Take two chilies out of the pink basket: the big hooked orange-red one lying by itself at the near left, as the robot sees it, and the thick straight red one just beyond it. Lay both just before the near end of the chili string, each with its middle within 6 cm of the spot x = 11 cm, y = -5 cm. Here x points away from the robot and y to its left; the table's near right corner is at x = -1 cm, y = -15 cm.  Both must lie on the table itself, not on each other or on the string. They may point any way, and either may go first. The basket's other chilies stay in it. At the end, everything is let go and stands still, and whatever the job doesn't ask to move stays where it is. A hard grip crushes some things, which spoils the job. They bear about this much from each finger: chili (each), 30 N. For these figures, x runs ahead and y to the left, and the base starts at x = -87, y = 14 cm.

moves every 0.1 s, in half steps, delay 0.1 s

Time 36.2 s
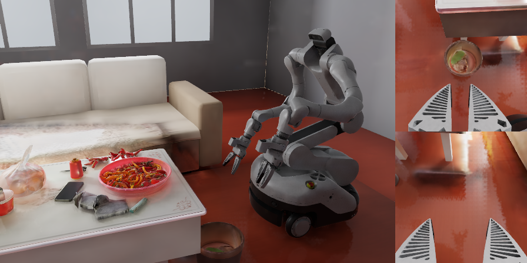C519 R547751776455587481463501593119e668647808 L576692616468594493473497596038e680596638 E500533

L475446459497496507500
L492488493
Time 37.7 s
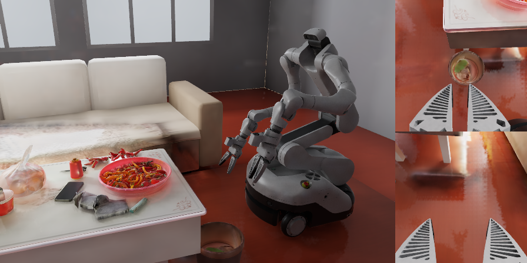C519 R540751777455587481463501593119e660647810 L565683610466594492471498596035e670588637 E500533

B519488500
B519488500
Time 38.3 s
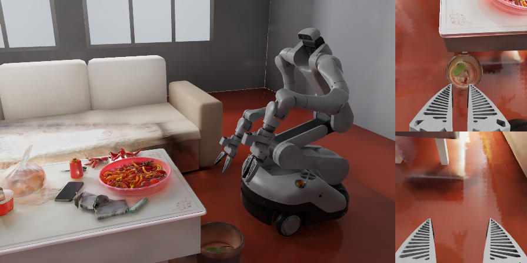C519 R533751779455587481463501593119e653647811 L557683612466594492471498596035e663588639 E500533

B520487500
B520487500
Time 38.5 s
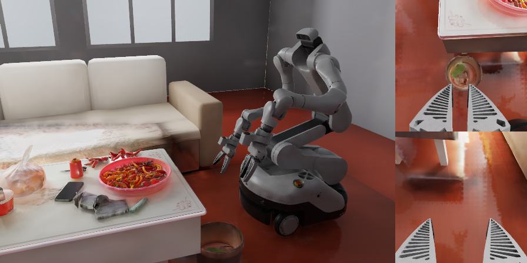C519 R530751779455587481463501593119e650647812 L555683612466594492471498596035e660588639 E500533

B519487500
B519487500
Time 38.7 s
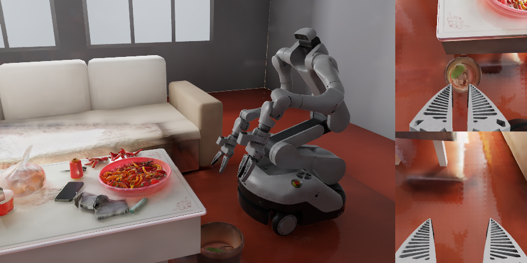C519 R528751780455587481463501593119e648647812 L552683613466594492471498596035e658588640 E500533

B519488500
B519488500
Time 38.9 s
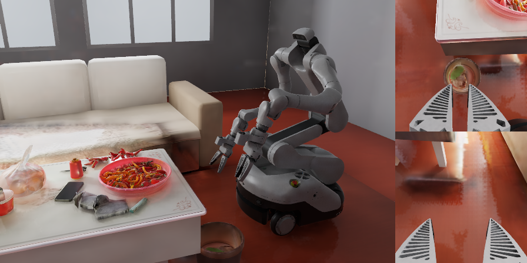C519 R525751781455587481463501593119e645647813 L550683614466594492471498596035e655588640 E500533

B519488500
B520488500
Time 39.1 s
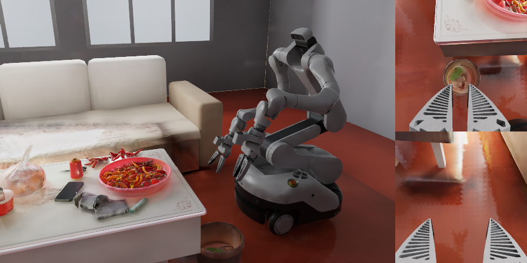C519 R523751781455587481463501593119e643647813 L547683614466594492471498596035e653588641 E500533

B520488500
B520488500
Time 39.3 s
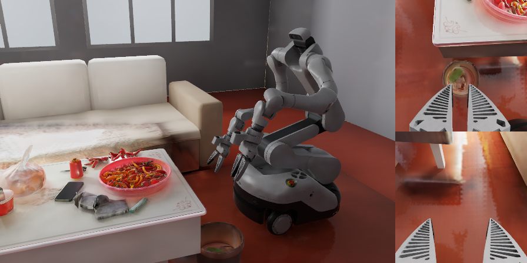C519 R520751782455587481463501593119e640647814 L545683615466594492471498596035e650588641 E500533

B520488500
B519487500
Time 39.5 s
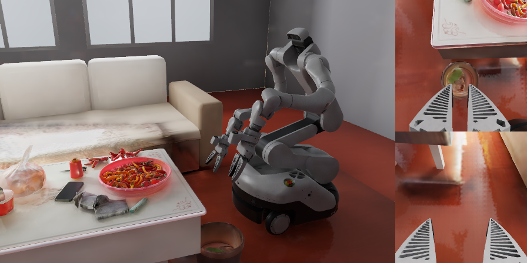C519 R518751782455587481463501593119e638647814 L542683615466594492471498596035e648588642 E500533

B519487500
B519487500
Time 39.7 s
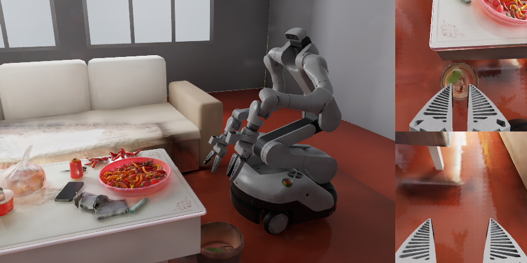C519 R515751782455587481463501593119e635647815 L540683616466594492471498596035e645588642 E500533

B519488500
B519488500
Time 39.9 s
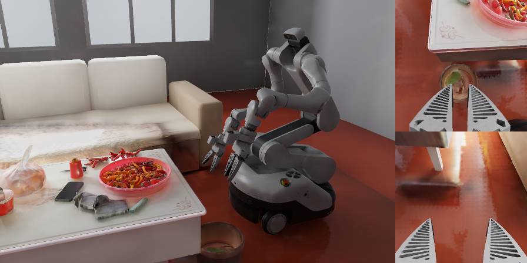C519 R513751783455587481463501593119e633647815 L537683616466594492471498596035e643588643 E500533

B519488500
B519488500
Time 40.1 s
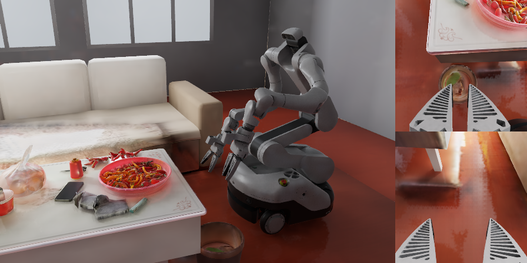C519 R510751784455587481463501593119e630647816 L535683617466594492471498596035e641588643 E500533

B520488500
B520488500
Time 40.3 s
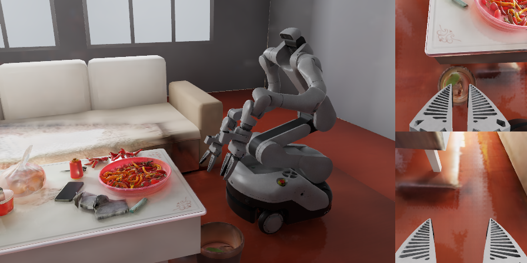C519 R508751784455587481463501593119e628647816 L532683617466594492471498596035e638588644 E500533

B520487500
B520487500
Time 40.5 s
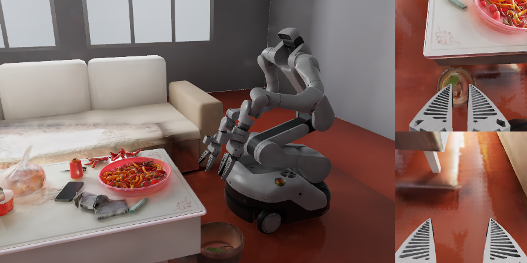C519 R505751785455587481463501593119e625647817 L530683618466594492471498596035e636588644 E500533

B519487500
B519488500
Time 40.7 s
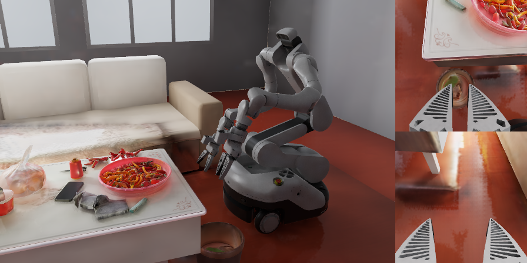C519 R503751785455587481463501593119e623647817 L527683618466594492471498596035e633588645 E500533

B519488500
B519488500
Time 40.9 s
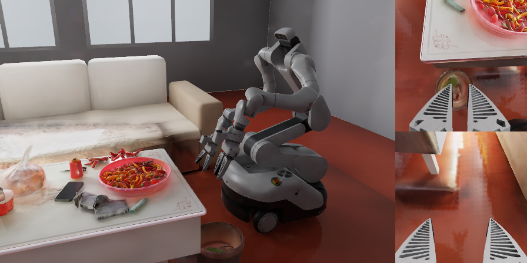C519 R500751786455587481463501593119e620647818 L525683619466594492471498596035e630588646 E500533

B519488500
B520488500
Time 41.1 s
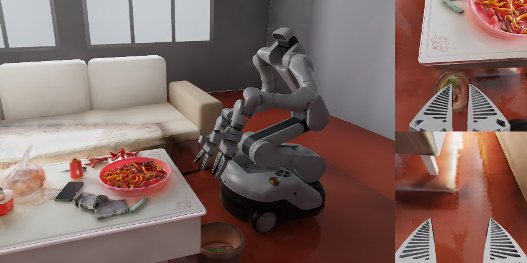C519 R498751786455587481463501593119e618647819 L522683619466594492471498596035e628588646 E500533

B520487500
B520487500
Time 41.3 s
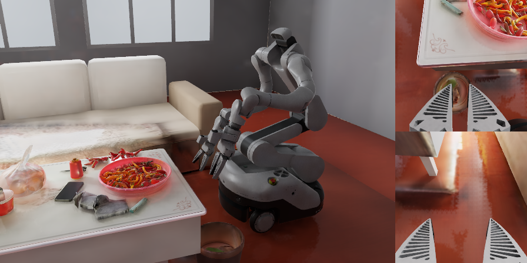C519 R495751787455587481463501593119e616647819 L520683620466594492471498596035e626588647 E500533

B520487500
B519488500
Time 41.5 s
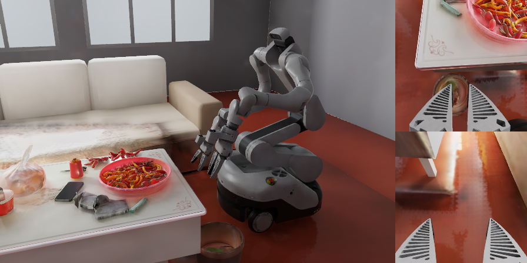C519 R493751787455587481463501593119e613647820 L517683620466594492471498596035e623588647 E500533

B519488500
B519488500
